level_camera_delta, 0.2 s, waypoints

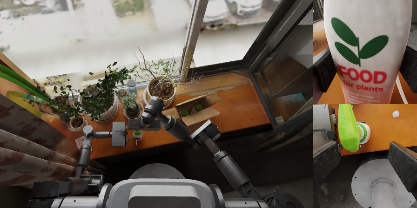R -75 1040 319, -15 98 14, 99 15 2, 60. L -110 1223 342, 99 13 7, 7 2 -100, 57. Camera 1309, 1 91 42, 100 -1 0

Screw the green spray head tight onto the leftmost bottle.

R500500500 L500502500499500500461
